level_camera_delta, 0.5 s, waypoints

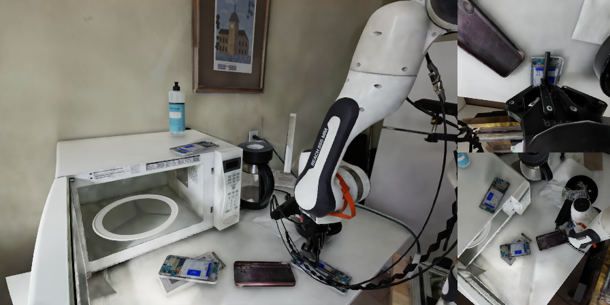R 275 502 544, 10 99 -10, 67 0 74, 10. Camera 524, 1 29 96, 100 -4 0

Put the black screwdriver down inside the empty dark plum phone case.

R494470492500480500490
